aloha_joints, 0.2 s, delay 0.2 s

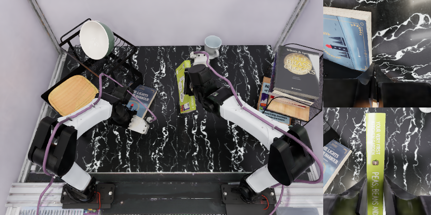R joints 36 88 67 -12 20 19, 384 -85 208, 85 18 -50, 16 -98 -10, 23. L joints -26 91 56 -43 4 86, 291 195 61, 17 -15 -97, -91 35 -21, 0. Camera -172 10 975, 50 1 -86, 1 -100 -1
[-0.455, 1.591, 0.980, -0.746, 0.063, 1.494, 0.00, 0.621, 1.531, 1.169, -0.211, 0.352, 0.333, 0.26]

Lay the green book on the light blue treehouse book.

[-0.452, 1.585, 0.974, -0.741, 0.075, 1.490, 0.00, 0.587, 1.656, 1.298, -0.306, 0.562, -0.059, 0.00]
